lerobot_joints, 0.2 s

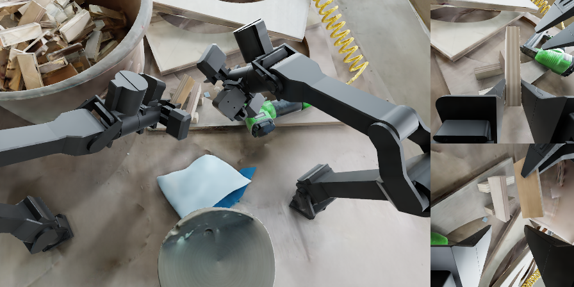R joints -21 73 47 -23 -16 -113, 281 -107 148, 42 54 -73, 38 63 68, 46. L joints 13 84 41 6 -4 -14, 256 -4 124, 54 -59 -60, -65 -75 16, 14. Camera -105 -52 715, 38 -6 -92, -12 -99 2
{"right_j1.pos": -20.8, "right_j2.pos": 73.4, "right_j3.pos": 47.2, "right_j4.pos": -23.3, "right_j5.pos": -15.7, "right_j6.pos": -113.1, "right_grip.pos": 54, "left_j1.pos": 12.7, "left_j2.pos": 83.6, "left_j3.pos": 41.4, "left_j4.pos": 5.6, "left_j5.pos": -3.6, "left_j6.pos": -14.0, "left_grip.pos": 16}

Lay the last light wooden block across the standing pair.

{"right_j1.pos": -22.5, "right_j2.pos": 78.9, "right_j3.pos": 52.2, "right_j4.pos": -28.0, "right_j5.pos": -16.4, "right_j6.pos": -109.0, "right_grip.pos": 53, "left_j1.pos": 12.5, "left_j2.pos": 85.0, "left_j3.pos": 44.5, "left_j4.pos": 1.0, "left_j5.pos": -5.1, "left_j6.pos": -15.7, "left_grip.pos": 0}
